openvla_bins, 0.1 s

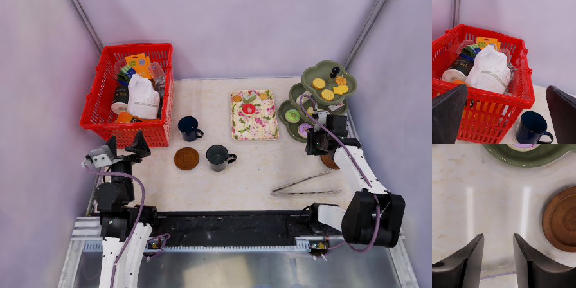R 381 16 950, -1 -11 99, 100 -6 0, 33. L -275 -24 723, -17 -97 19, 96 -20 -21, 86. Camera 954, -4 -49 -87

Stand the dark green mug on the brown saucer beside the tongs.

105 126 127 129 121 117 99 128 128 128 128 128 128 255
